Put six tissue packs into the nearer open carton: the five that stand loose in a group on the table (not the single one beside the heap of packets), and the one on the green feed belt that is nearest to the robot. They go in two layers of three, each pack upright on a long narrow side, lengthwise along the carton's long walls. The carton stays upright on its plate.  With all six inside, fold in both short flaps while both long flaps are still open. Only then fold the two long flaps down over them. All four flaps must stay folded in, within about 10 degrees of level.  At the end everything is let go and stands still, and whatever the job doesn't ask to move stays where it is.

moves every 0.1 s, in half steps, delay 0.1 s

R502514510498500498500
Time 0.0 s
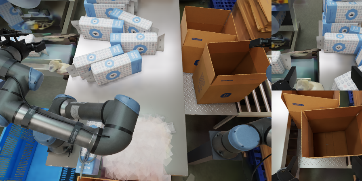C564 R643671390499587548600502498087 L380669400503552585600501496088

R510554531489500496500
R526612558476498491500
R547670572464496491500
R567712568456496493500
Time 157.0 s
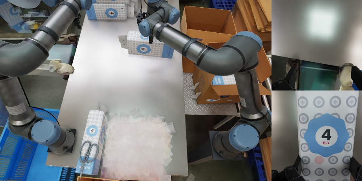C564 R525736460500600500514500599074 L413709467500600500513500401088

hold
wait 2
R523480504
R589432507500496500490
R678370503500490500490
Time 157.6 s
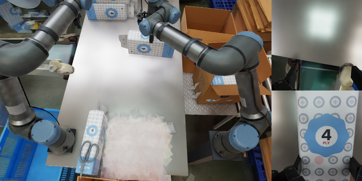C564 R528733461500600500513500599074 L413709467500600500513500401088

R756322483500486500490
R682376482500490500490
R698372458500490500490
R721368431498488498490
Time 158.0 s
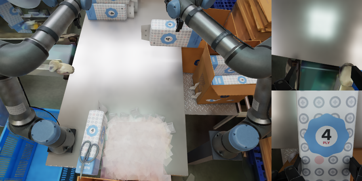C564 R564707459500600500506500600074 L413709467500600500513500401088

R695382436500492500490
R663406428500492500490
R640424425500492500490
R645422418498492500490
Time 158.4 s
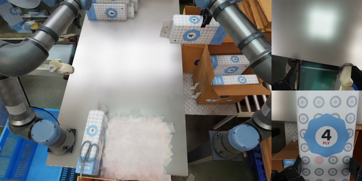C564 R597687447500600500500500600074 L413709467500600500513500401088

R560466462
R513496491
hold
hold
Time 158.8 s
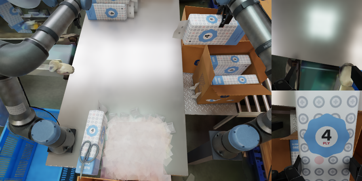C564 R610680439500600500498500600074 L413709467500600500513500401088

hold
R527510501
R595526495
R682550482
R742566457
R752572433
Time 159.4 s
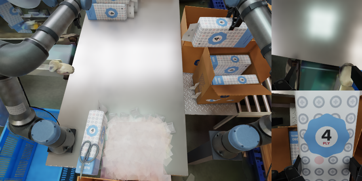C564 R631686437499600499498501600074 L413709467500600500513500401088

R719566423
R645544438
R567520468
R515504491
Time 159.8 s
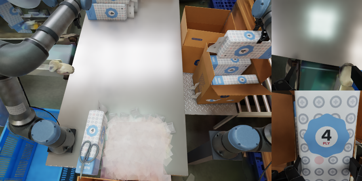C564 R666697426499600499498501600074 L413709467500600500513500401088

hold
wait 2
R502510500
R502522500
R502532500
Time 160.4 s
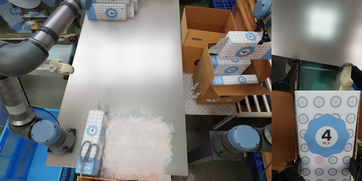C564 R667698425499600500498500600074 L413709467500600500513500401088

R502532500
R502534500
R502534500
R502536500
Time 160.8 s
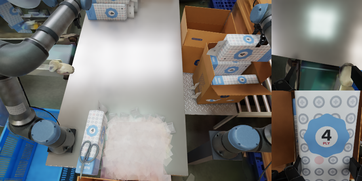C564 R667704425499600500498500600074 L413709467500600500513500401088

R502534500
R502534500
R502534500
R502534502
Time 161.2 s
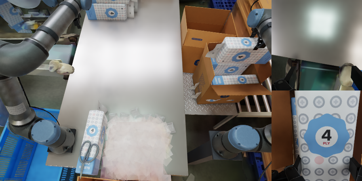C564 R667709425499600500498500600074 L413709467500600500513500401088

R502534502
R502534500
R502534500
R502534500
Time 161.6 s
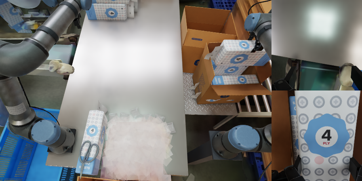C564 R667715425499600500498500600074 L413709467500600500513500401088

R502534500
R504534499
R504534499
R504536499
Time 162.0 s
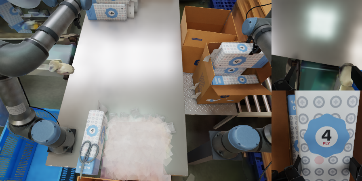C564 R667721425499600500498500600074 L413709467500600500513500401088

R502534500
R502534500
R502534500
R502536500
